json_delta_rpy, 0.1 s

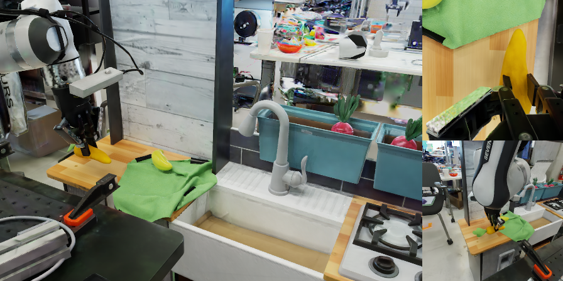R 542 130 83, 3 -19 -98, -100 -8 -1, 19. Camera -37 -529 525, 78 44 -45, 49 -87 0

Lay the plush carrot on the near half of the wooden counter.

{"arm": {"position": {"x": -0.8, "y": 2.9, "z": -6.6}, "grip": 0.00}}
